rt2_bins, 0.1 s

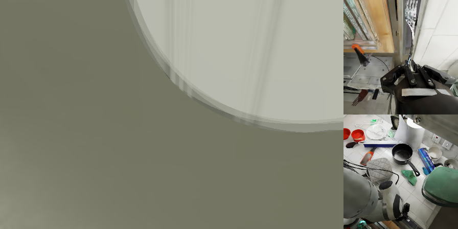R 206 -270 57, -9 -47 -88, 100 -3 -9, 14. Camera -1058 1280 964, 31 -78 -54, -93 -37 0

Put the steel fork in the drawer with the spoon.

0 128 128 125 128 128 128 255
